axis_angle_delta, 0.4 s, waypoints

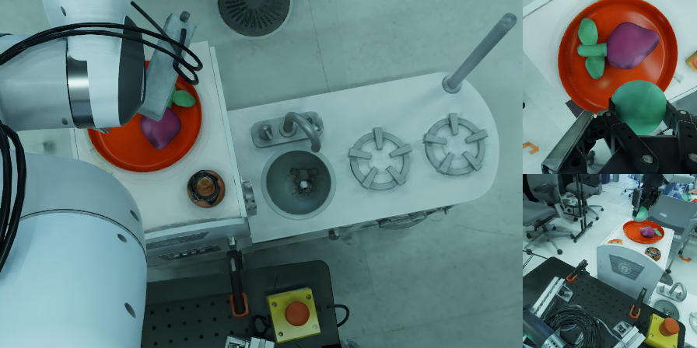R 596 17 82, -10 13 -99, -92 36 14, 56. Camera 303 -170 967, 18 -2 -98, -11 -99 0

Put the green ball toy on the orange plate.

position: 1.1 -0.5 0.3; rotation: 0.09 -0.85 0.52 2.1; gripper: 1.6
